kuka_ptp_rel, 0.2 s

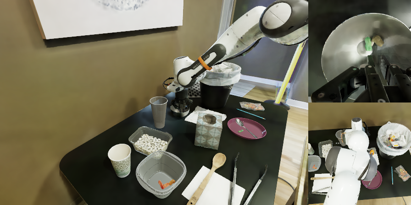R joints -23 59 18 -81 -24 132 -121, 690 -117 36, -6 -3 -100, -83 -56 6, 17. Camera 214 600 562, 63 -62 -47, -72 -70 -4

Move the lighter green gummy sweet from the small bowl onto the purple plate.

PTP_REL {A1 -0.32, A2 0.06, A3 0.27, A4 0.08, A5 0.30, A6 -0.15, A7 -0.44}
GRIP(17.7)
